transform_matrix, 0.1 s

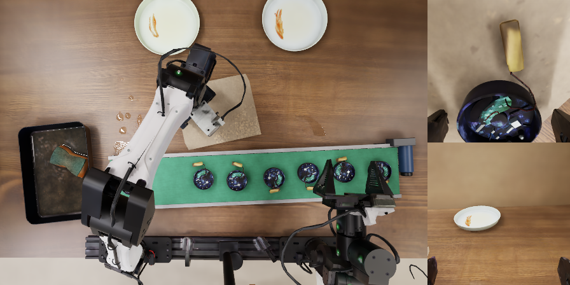R 246 -265 185, 100 -4 -5, -4 -100 -1, 94. L 397 96 24, 0 2 -100, -73 68 2, 77. Camera 288 32 749, 1 0 -100, 0 -100 0
right matrix: 0.047 -0.042 0.998 0.246 -0.016 -0.999 -0.041 -0.265 0.999 -0.014 -0.048 0.185; gripper: 0.094
left matrix: -0.684 -0.729 -0.005 0.397 -0.729 0.684 0.022 0.096 -0.012 0.018 -1.000 0.024; gripper: 0.077

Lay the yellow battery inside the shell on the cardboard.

right matrix: 0.047 -0.042 0.998 0.246 -0.016 -0.999 -0.041 -0.265 0.999 -0.014 -0.048 0.186
left matrix: -0.683 -0.731 -0.004 0.397 -0.731 0.683 0.008 0.095 -0.003 0.008 -1.000 0.028; gripper: 0.078
